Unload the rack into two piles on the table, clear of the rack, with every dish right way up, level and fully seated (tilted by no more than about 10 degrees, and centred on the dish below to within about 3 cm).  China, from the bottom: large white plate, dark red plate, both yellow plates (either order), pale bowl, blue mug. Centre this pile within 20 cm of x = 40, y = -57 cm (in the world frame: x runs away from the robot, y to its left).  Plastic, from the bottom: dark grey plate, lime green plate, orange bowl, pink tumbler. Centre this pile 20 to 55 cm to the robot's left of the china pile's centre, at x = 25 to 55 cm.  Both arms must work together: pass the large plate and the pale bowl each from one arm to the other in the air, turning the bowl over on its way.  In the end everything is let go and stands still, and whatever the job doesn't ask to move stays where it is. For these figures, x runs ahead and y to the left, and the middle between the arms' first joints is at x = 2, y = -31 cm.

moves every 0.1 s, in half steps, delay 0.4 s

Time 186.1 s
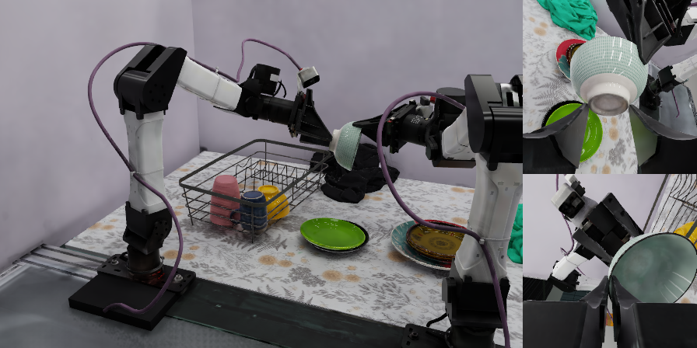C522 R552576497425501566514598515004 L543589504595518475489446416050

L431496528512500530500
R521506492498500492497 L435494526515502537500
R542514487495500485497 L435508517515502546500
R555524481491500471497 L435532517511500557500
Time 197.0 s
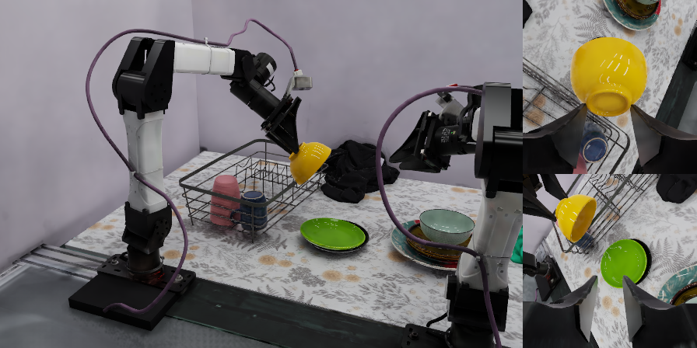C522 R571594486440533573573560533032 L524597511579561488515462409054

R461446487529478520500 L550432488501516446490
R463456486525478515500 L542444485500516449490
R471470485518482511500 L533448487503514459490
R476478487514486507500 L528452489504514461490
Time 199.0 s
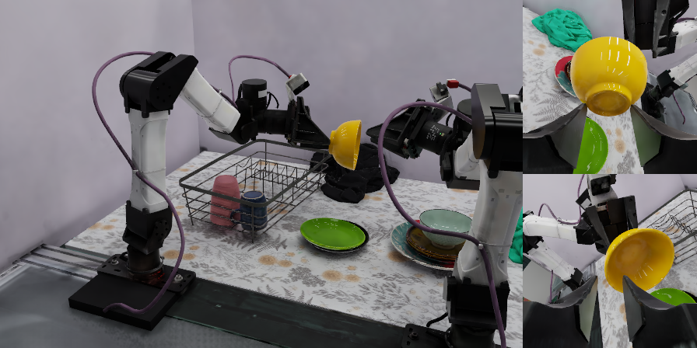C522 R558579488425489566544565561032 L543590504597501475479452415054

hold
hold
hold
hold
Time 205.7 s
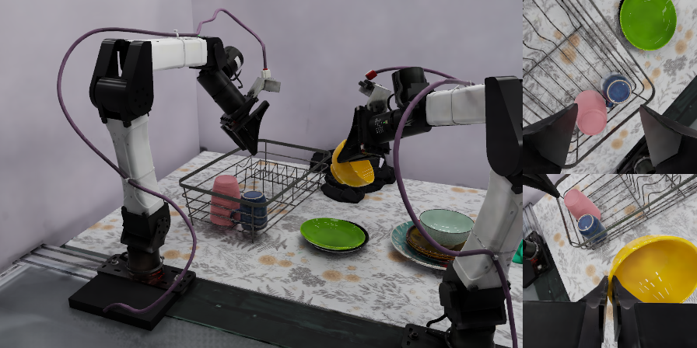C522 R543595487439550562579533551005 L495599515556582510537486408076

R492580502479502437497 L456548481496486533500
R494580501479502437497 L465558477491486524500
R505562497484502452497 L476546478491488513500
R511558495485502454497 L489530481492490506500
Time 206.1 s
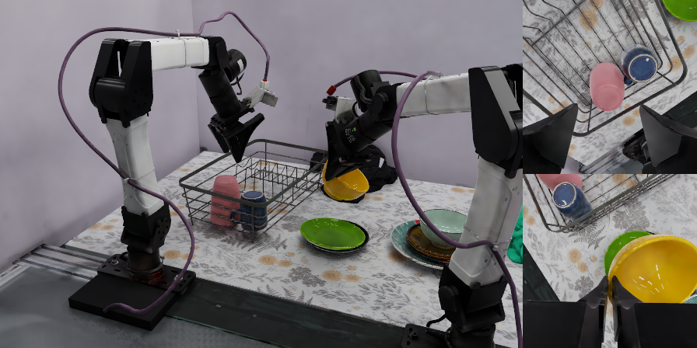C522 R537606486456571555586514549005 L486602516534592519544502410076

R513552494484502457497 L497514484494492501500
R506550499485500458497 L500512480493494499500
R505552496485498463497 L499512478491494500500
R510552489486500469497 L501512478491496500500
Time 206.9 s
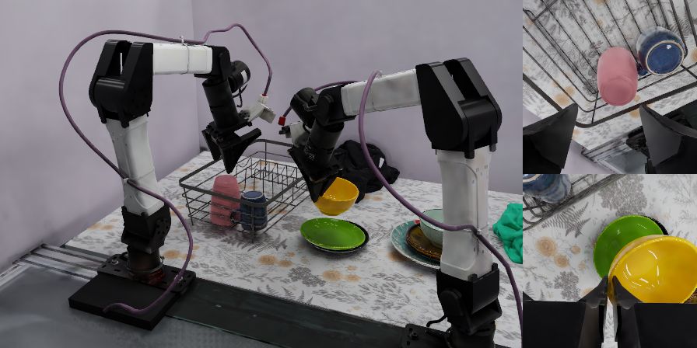C522 R532619487489588546586485549005 L481608516520596521548509413076

R510536493490500483497 L502498495
R510530493491500485497
R514524491492500488497
R512520492493500490497
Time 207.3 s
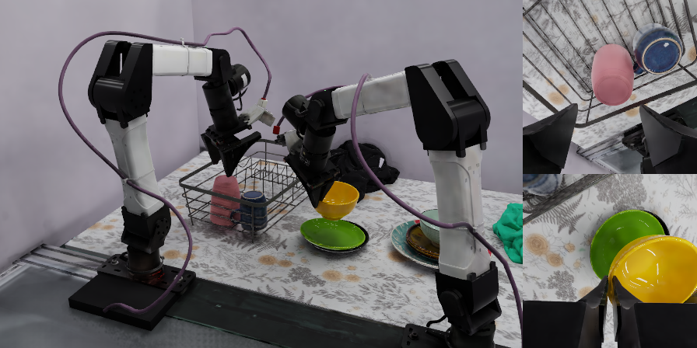C522 R532622487496589545585480549005 L480609514520596519549507413076

R510522493491498491497
R510522493491498491497
R510520493492498493497
R508514494495500494497
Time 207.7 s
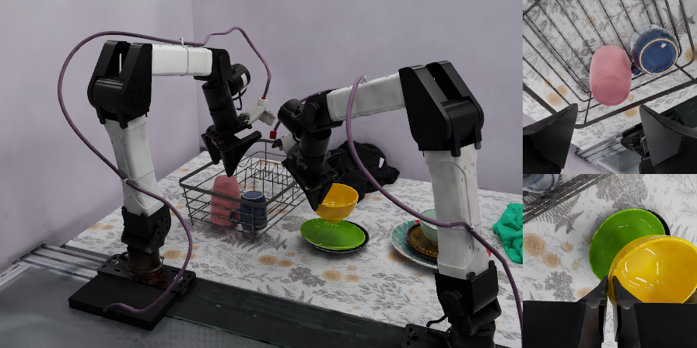C522 R532623487499590544584477549005 L481609514521596519549506413076

R505504496
hold
hold
hold
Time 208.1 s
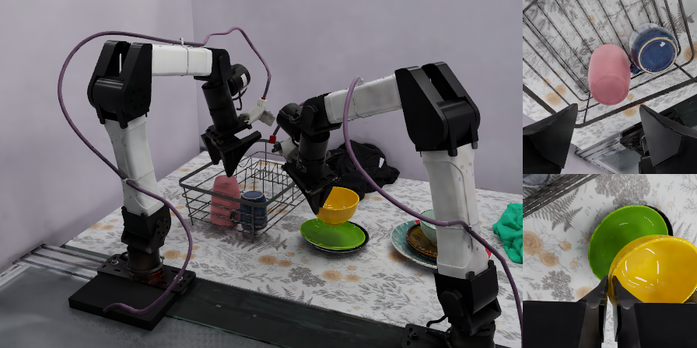C522 R533625486501591541583476550005 L481609513521596518549506413076

hold
hold
R497514504 L502516504
R496526506499500503497 L502530504
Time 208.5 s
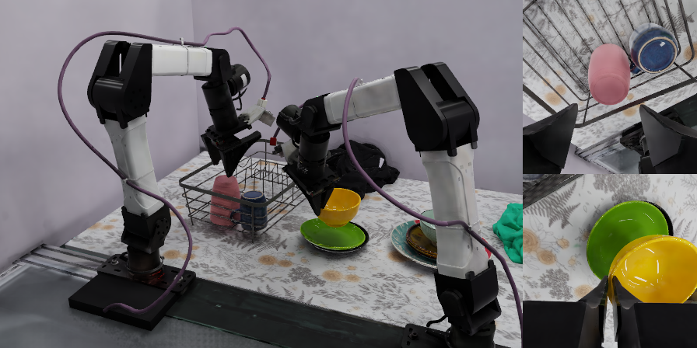C522 R534626485502591541583476550005 L481609513521596518549506413076

R495534509 L502542504
R495530509 L503536505
R496530506498500505497 L505528511506500499500
R499530503 L506524513508500498500
R499532503498500505497 L505528511506500499500
R497534499498498505497 L504526509506500499500
R496534500496498506497 L505522511506500499500
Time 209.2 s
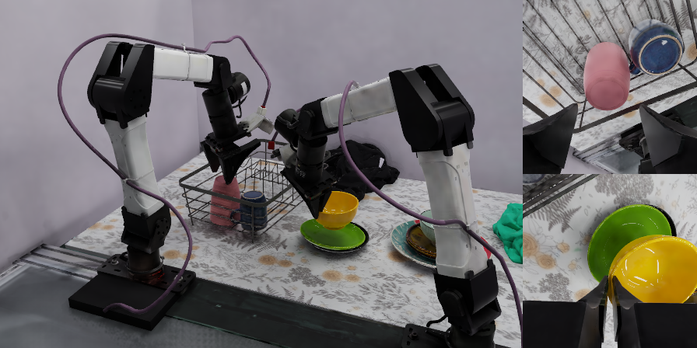C522 R533628486503591540583475550005 L480613512520597516549505413076

R495532503496498506497 L504524509506500499500
R495528503497500508497 L502522510506500499500
R496524500497500508497 L502518508506500499500
R497518499497500508497 L504510509506500499500
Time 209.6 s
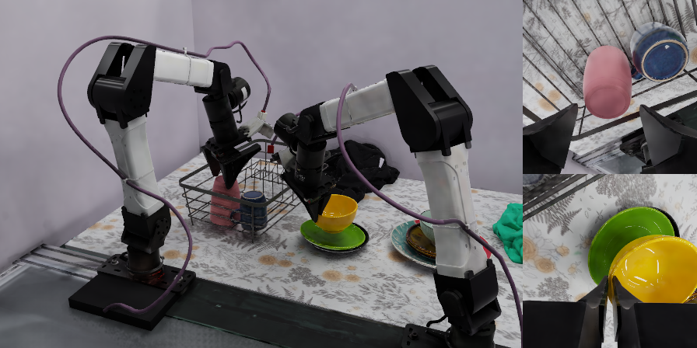C522 R533631487503591540583475551005 L480616513520597517549505413076

R499514498498500505497 L503506507506500499500
R499514498498500505497 L502504508
R501514497498500505497 L501504506
R501512497 L500506504
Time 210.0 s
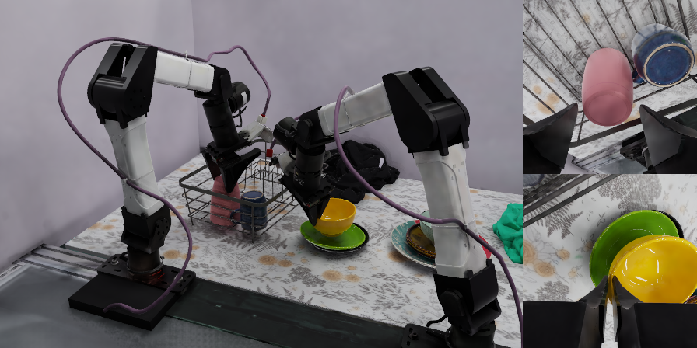C522 R532633487502592540582476551005 L480619513520596517549505413076

R502506499 L500504504
L500502504
R497496504 L500498504
R498498501
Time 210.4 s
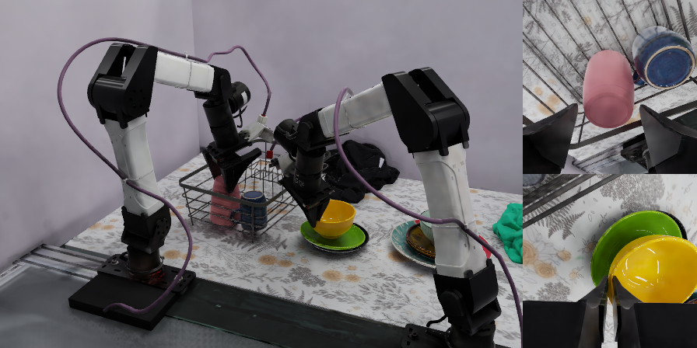C522 R532634487501592540583477552005 L481619513521596518549506413076

hold
hold
hold
R501498497500500500540 L499500498498500501460
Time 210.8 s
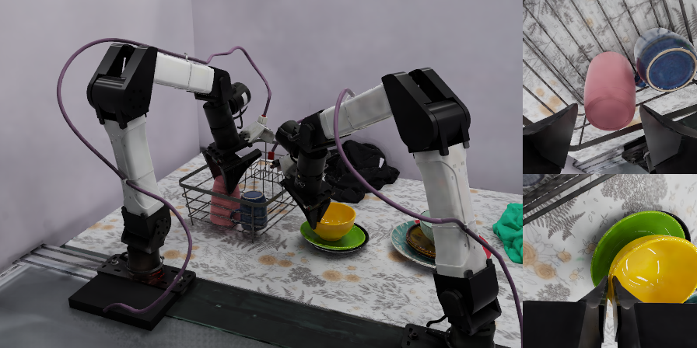C522 R532635487500592539583479551005 L481620514521596520549507413076

R502498499500500500540 L499500498500500500460
R501498497500500500540 L499500498500500500460
R501498497500500500540 L499500498500500500460
R502498499500500500540 L499470498499500498460
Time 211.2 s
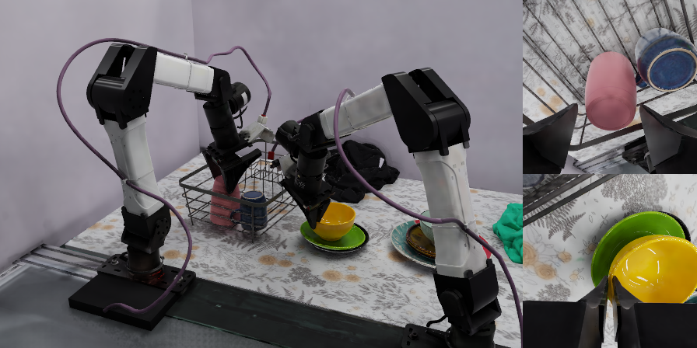C522 R532635487499592539583479551007 L481619514520596520549508413071

R500496500500500500531 L496440497501500497460
R500496500500500500509 L496434497
R502470499499502503500 L493410494507500488490
R504442500499504507500 L482404486509502481490
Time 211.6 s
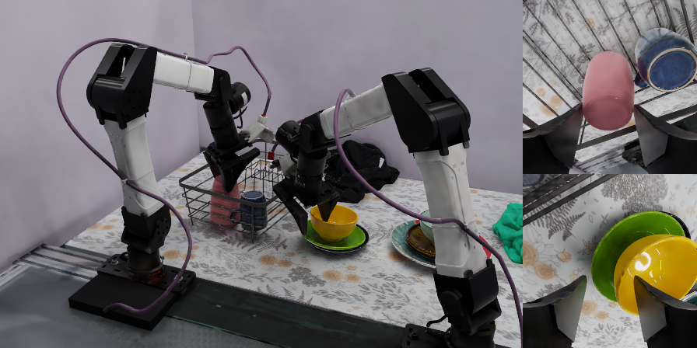C522 R532635487499592539583479552070 L481619514520596520549508413061

R511426499498508519500 L481400478506502471490
R514414502498512529500 L484396481506502462490
R522420499497516541500 L501412479499500456490
R524434495493520547500 L520430477490502454490
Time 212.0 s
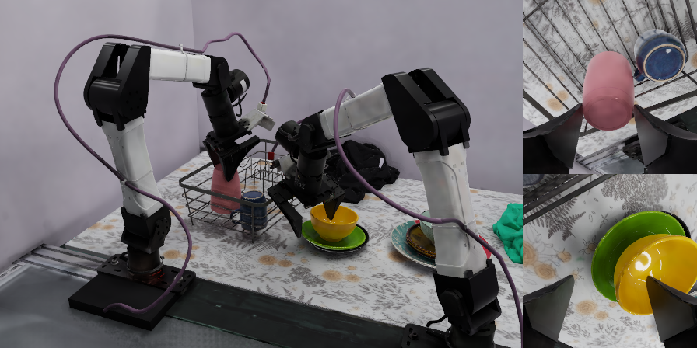C522 R532635487500592539583479552089 L481611514523595523549509414061

R524450489490522553500 L544448477479500450490
R524462485488522554500 L561456478473498446490
R521462488490520558500 L575460481469494444490
R517454494493520561500 L583462483468492442490
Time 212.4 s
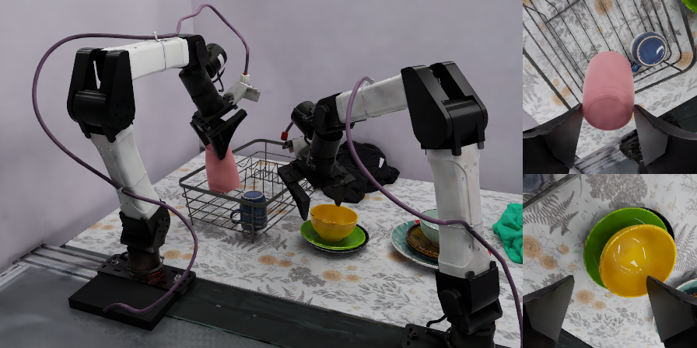C522 R536626488493591540587486548089 L477598512535589529553507415061

R516446497494518562500 L592462490468488440490
R517444499495518564500 L599462494469488439490
R519442498495516564500 L605470493467488438490
R520444495495516564500 L608470491467490438490
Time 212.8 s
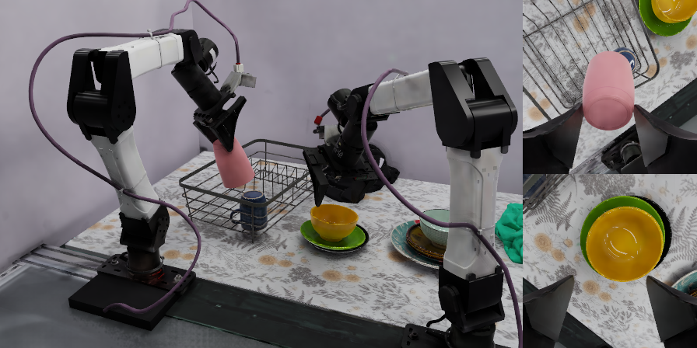C522 R544619487476589538593510535089 L484593508554582521554486417061

R520442495495516564500 L611466492469490437490
R518438496497516563500 L610458495470490437490
R518436496497514563500 L611454497472490436490
R519436498497514563500 L610452499474490435490
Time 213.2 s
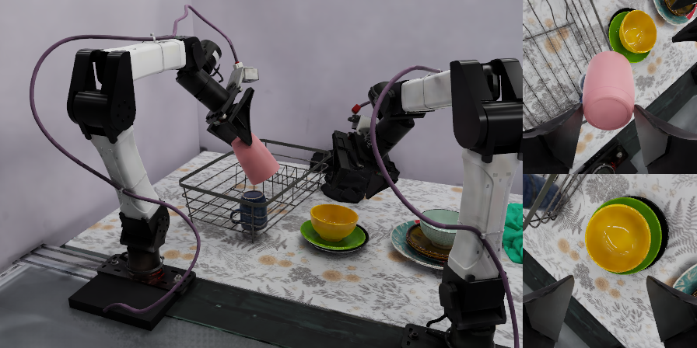C522 R551613488459582540591535522089 L495592507570570515555462426061

R519438498497514565500 L606454501476490434490
R521438497497514565500 L605452502476488434490
R519438498497512565500 L599448504478488433490
R520434500499512564500 L596444508479488432490
